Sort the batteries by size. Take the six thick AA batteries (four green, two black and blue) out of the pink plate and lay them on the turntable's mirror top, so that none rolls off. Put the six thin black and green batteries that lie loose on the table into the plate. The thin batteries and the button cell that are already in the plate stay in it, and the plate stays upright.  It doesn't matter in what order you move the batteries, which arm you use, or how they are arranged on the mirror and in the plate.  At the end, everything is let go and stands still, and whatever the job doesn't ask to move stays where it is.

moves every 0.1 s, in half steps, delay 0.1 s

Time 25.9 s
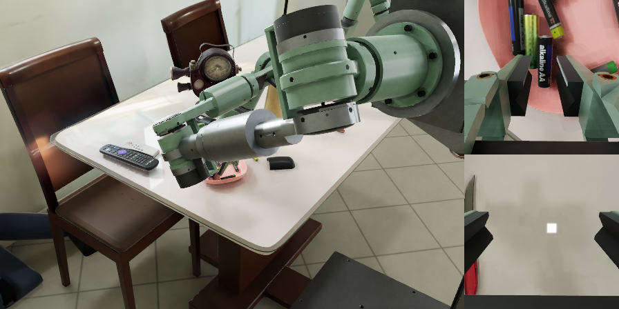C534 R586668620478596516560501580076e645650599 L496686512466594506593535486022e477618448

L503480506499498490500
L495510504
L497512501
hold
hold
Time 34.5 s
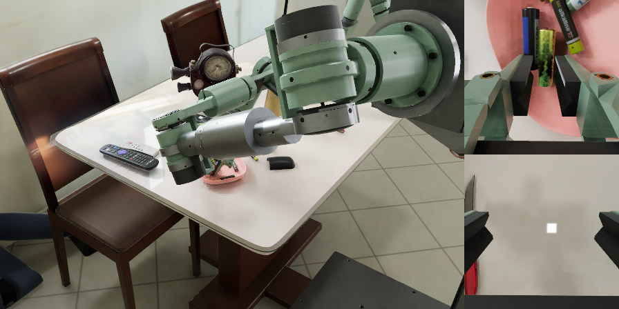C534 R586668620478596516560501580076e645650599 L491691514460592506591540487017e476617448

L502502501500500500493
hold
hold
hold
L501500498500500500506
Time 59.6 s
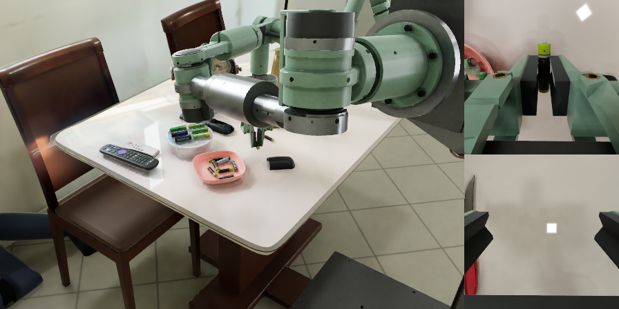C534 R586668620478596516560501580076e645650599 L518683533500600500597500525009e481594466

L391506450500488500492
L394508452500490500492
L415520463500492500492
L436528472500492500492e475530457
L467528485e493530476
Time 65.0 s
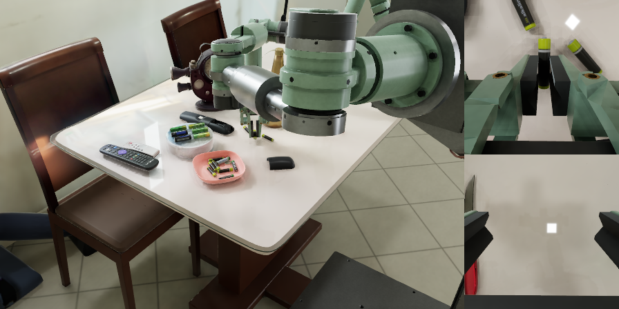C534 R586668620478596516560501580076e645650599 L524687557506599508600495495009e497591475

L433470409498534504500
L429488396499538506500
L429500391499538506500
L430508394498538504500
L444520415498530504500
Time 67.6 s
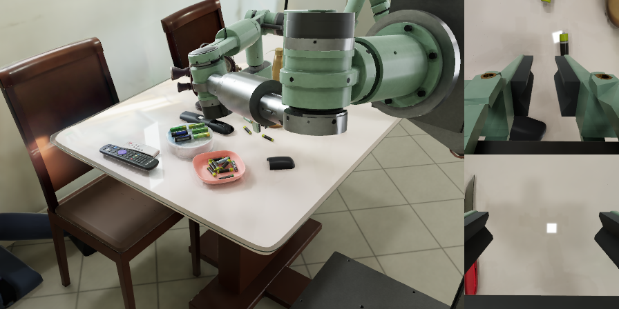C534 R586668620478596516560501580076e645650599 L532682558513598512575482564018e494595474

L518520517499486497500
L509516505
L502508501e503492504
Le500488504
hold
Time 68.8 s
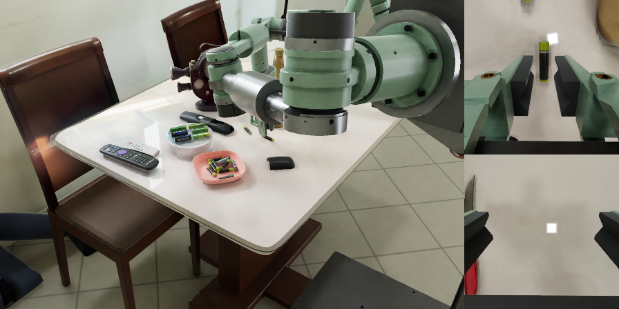C534 R586668620478596516560501580076e645650599 L534689561513598513570482569018e502595477

L504522502
L504512502e506490506
L502506501e502486505
L499504502
hold
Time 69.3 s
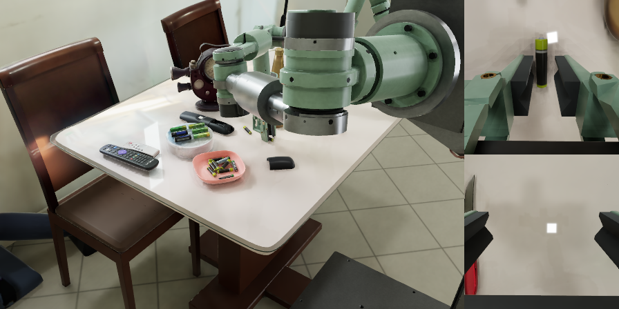C534 R586668620478596516560501580076e645650599 L535693561514598512570482569018e505596477

hold
hold
hold
L500500500500500500489
L500500500500500500489
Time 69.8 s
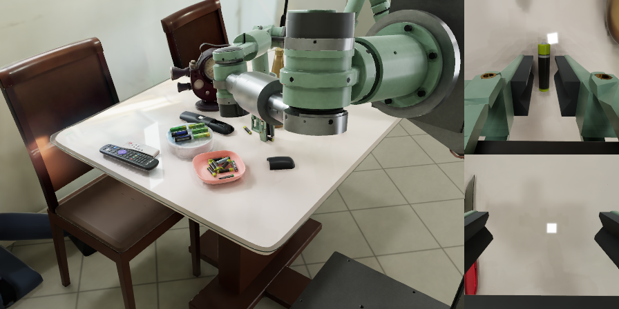C534 R586668620478596516560501580076e645650599 L535693562513598512570482569015e504596477

L500500500500500500493
hold
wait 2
L498484499
L499470497
L477460471499500502500
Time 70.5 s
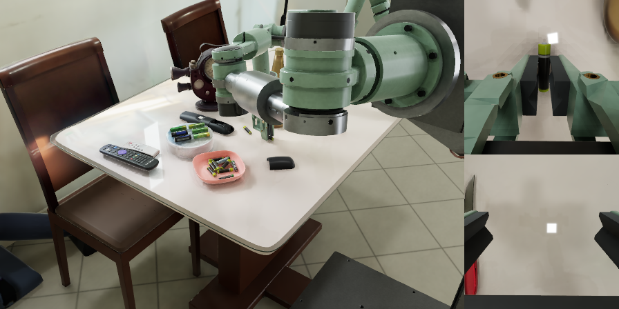C534 R586668620478596516560501580076e645650599 L535690561513598512570482569009e500595475

L454452446
L433468427498502504500
L420484413495500504500e395494438
L419494406
L419500406498500504500
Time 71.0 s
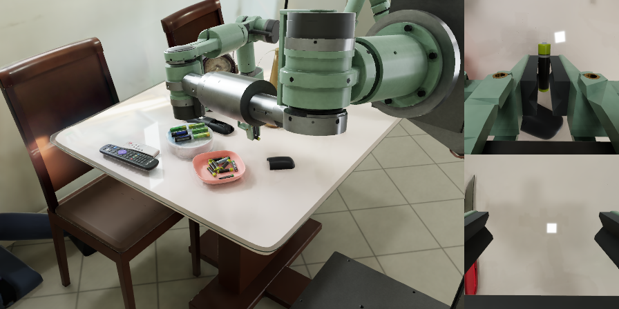C534 R586668620478596516560501580076e645650599 L519682541511599510571485569009e477592463

L419502406495500504500
L421502407
L423506411498498504500e438526414
L425510412495498504500e449532413
L442522430
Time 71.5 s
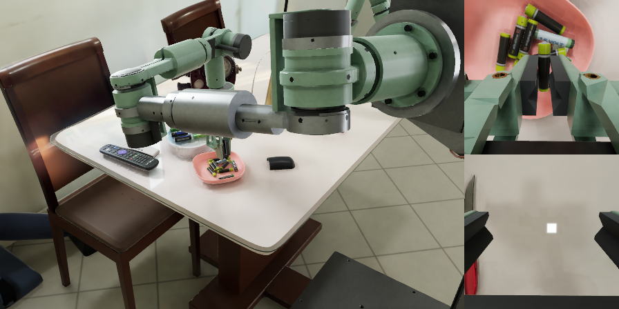C534 R586668620478596516560501580076e645650599 L498683517508599507571490569009e459595444

L458532448
L476532473
L495526493
L501514498
hold
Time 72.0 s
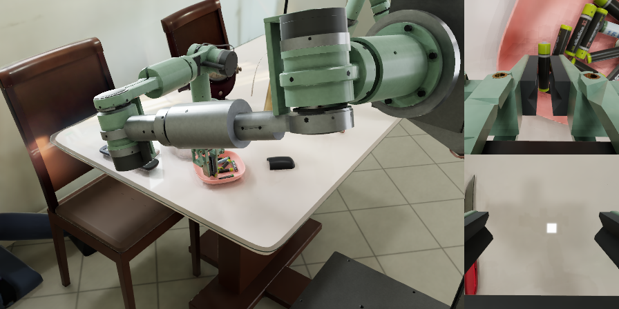C534 R586668620478596516560501580076e645650599 L492690510508600506571490570009e454599434

hold
hold
L500498500499500502512
L500498500499500502512
L501486503500500500509
L501472503
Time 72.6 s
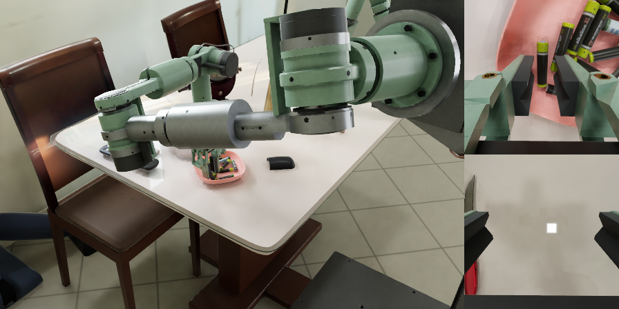C534 R586668620478596516560501580076e645650599 L492689510507600506571491570019e456599437

L517468541505508503500
L535472578508514507500
L547480598510516507500
L552486610511518508500e564504580
L554488611510518510500e574506581
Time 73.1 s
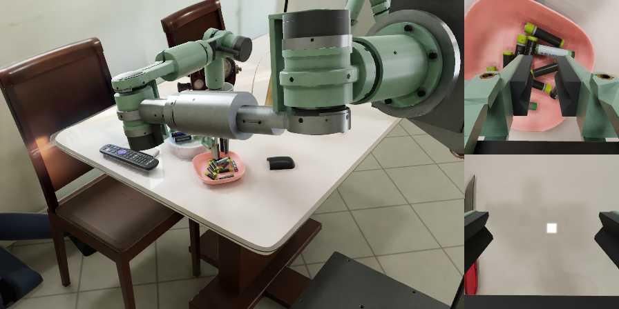C534 R586668620478596516560501580076e645650599 L501683530503599513580490560019e464595450

L556490610510516510500
L557490613511516508500
L555490612510518510500
L551494603509516509500
L544498595509514509500
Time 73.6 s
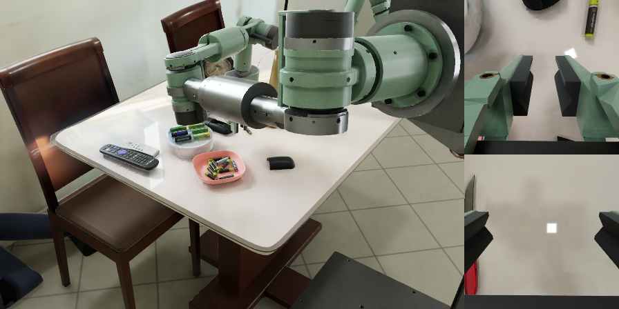C534 R586668620478596516560501580076e645650599 L515681560497597522589492545019e485594469

L534510571505510507500
L523520549504506505500
L512520525
L505516507
L501508503
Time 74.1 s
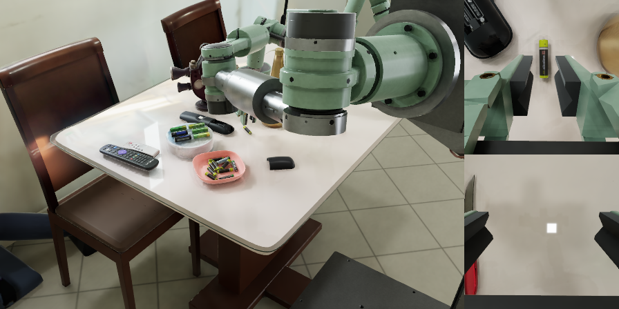C534 R586668620478596516560501580076e645650599 L520685571495596526591494540019e499594476

hold
hold
hold
L502510501500498500500
L504522502498494499500
L503530504
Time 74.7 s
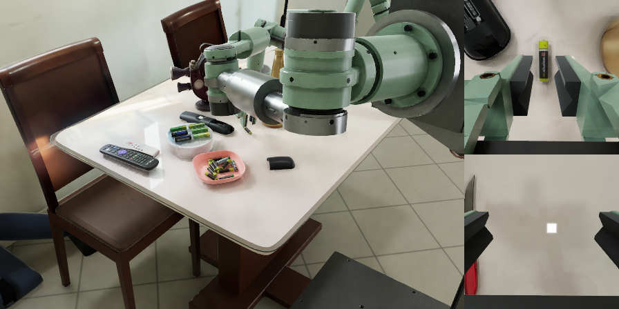C534 R586668620478596516560501580076e645650599 L519687572494596526590494542019e501595477

L501530507
L500520504
L502510501
L502508501e502488505
L501506503e502486505
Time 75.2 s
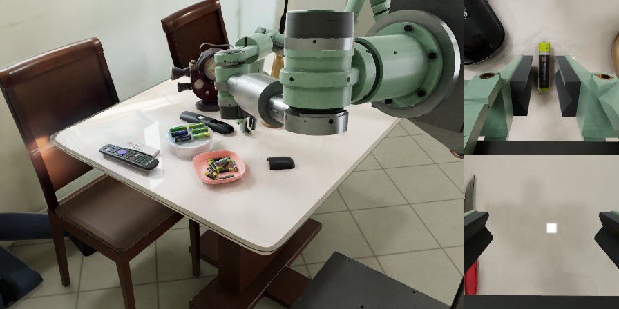C534 R586668620478596516560501580076e645650599 L520693573495597525590494542019e505597477

hold
hold
hold
hold
L499500497499500502489
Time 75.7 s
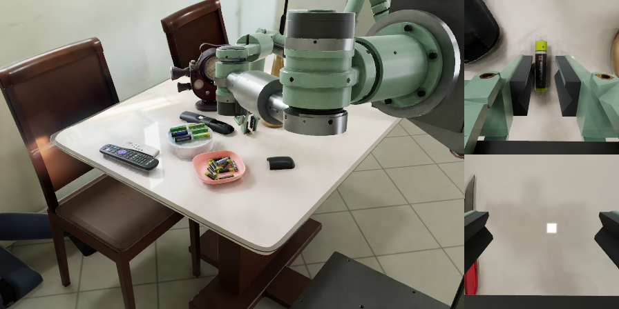C534 R586668620478596516560501580076e645650599 L520693573495597525590493543019e506595478

L498498499501500503489
L500498500500500500493
hold
hold
hold
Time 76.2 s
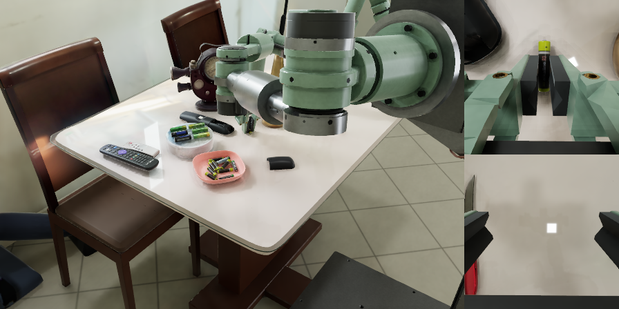C534 R586668620478596516560501580076e645650599 L520693573494597525590494542009e506595478

hold
L499484497
L499466497
L477456463497504501500
L459452428496506500500
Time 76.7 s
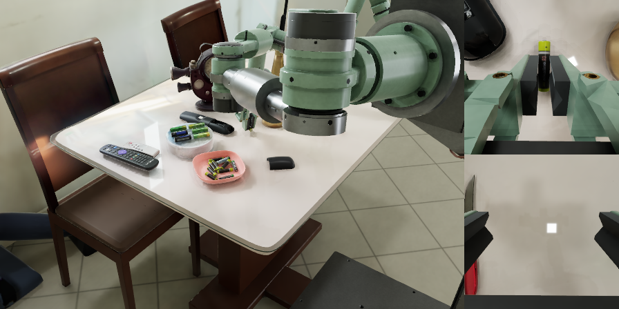C534 R586668620478596516560501580076e645650599 L520687569495597524591494541009e498593475

L441470404495508502500
L434486391493510501500
L432496386491510500500
L432500386491508500500
L436504388493508501500
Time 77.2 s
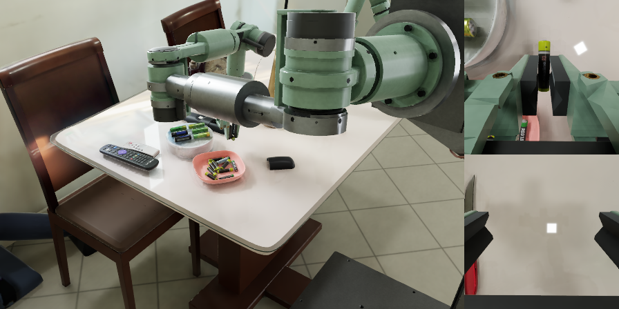C534 R586668620478596516560501580076e645650599 L503682541496598518594497534009e470591458

L439506390493510501500e430524412
L447516410493508501500e451530423
L457526429494504499500
L474528463
L491526491
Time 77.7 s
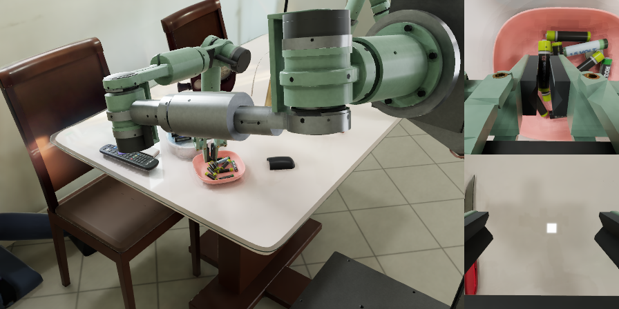C534 R586668620478596516560501580076e645650599 L490687520497599513596499528009e457595442

L499514497
L501504498
hold
hold
L499498502500502500511
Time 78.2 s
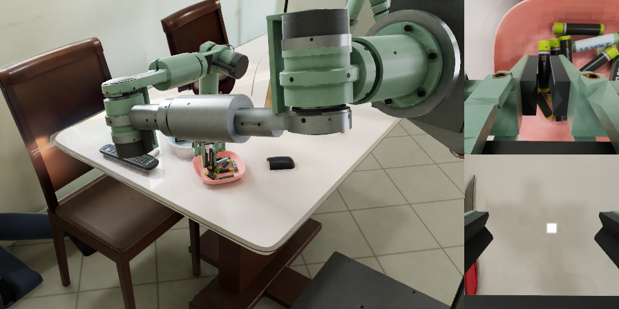C534 R586668620478596516560501580076e645650599 L491689519497599513596499528009e457596441

L500498500500502500511
L501486498500500500509
L499474497
L503448486
L507426474
